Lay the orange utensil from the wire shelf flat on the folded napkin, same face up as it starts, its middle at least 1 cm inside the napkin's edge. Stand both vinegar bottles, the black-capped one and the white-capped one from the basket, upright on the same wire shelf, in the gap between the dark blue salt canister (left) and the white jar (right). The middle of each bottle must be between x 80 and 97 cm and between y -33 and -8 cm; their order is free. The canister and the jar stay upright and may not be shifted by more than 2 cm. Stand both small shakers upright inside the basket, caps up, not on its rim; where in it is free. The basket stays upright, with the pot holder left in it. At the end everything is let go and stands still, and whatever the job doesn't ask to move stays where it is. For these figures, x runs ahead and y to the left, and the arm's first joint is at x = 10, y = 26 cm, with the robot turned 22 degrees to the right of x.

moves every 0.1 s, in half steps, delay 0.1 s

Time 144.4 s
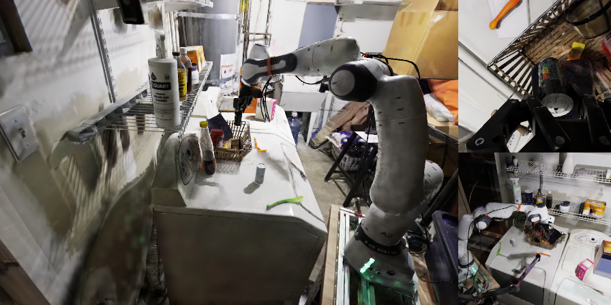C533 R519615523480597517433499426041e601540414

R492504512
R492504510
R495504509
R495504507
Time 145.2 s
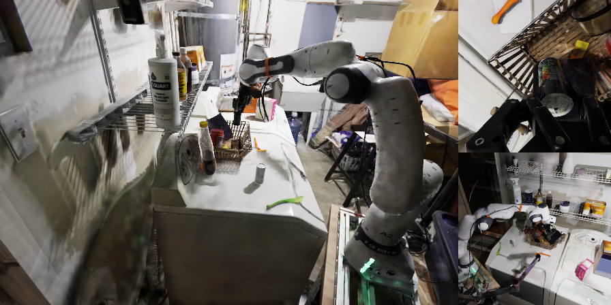C533 R518616525481597516435500424041e599542416

hold
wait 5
R501526498499502502490
R501554498
R501582498
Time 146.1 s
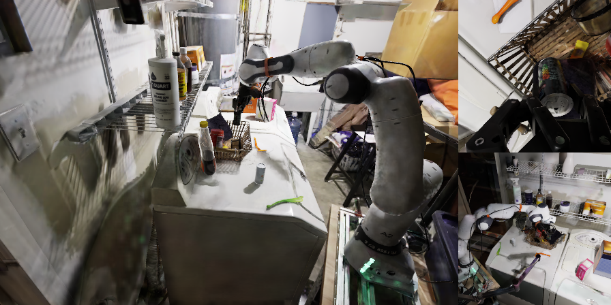C533 R518617525481597516435500424041e599543416

R498598499
R497582501
R497572501
R497558501
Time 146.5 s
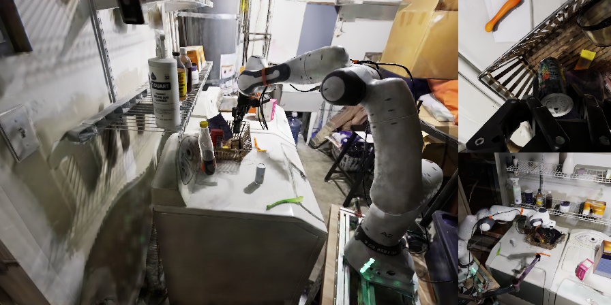C533 R519631525482597515435500424041e597545418

R497550501
R497544501
R497538501
R497532501
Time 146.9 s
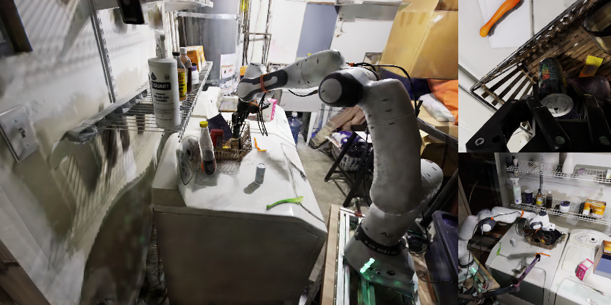C533 R519637525482597515435500424041e597547419

R497528501
R497526501
R498524499
R498518499
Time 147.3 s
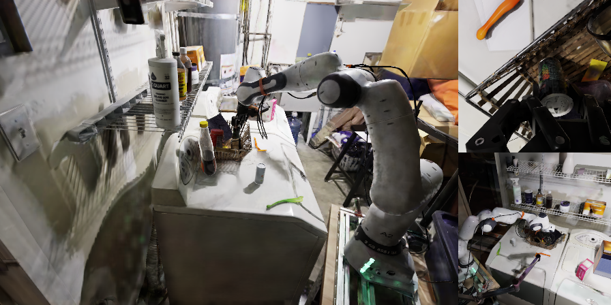C533 R519641525482597515435500424041e596548419

R498516499
R496516501
R496512501
R496510501
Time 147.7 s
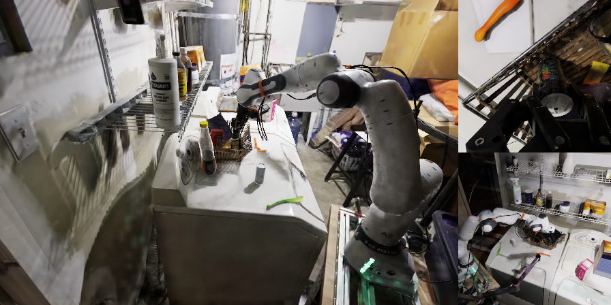C533 R519642525482597515435500424041e596548420

R496508501
R496506501
R499504497
R499502496
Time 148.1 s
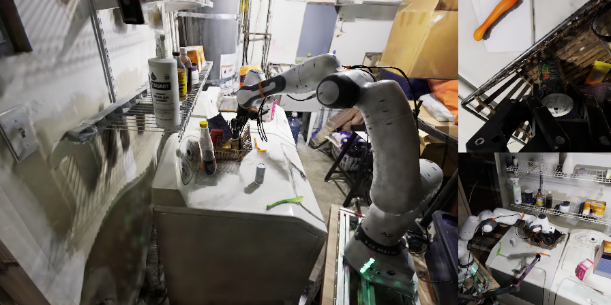C533 R518644526481597517435500424041e596548420

R499498496
R499496496
R499494496
R502494494
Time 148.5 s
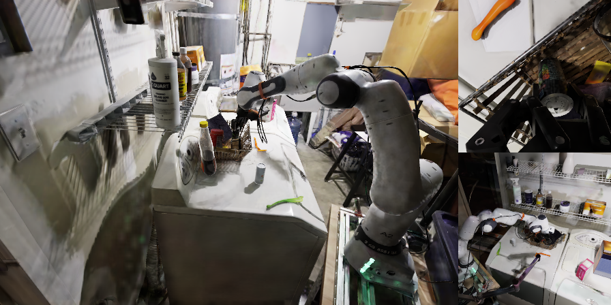C533 R518644526480597517435500424041e596548420

R501496496
R501496496
R501498496
hold
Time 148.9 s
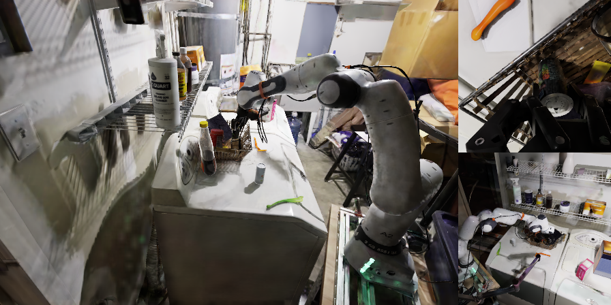C533 R518644525480597517435500424041e596548420

hold
hold
hold
hold
R501500503500502500514
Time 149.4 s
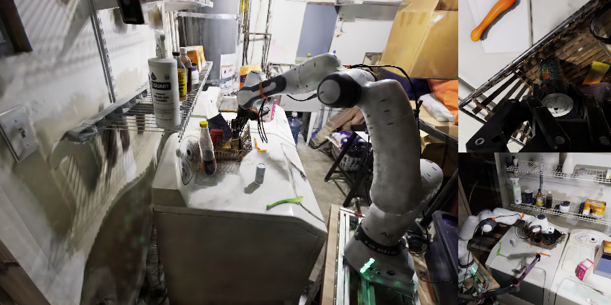C533 R518644525480597516435500424041e596547419

R501500503500502500513
R501498503500502500513
R499498502500502500507
hold
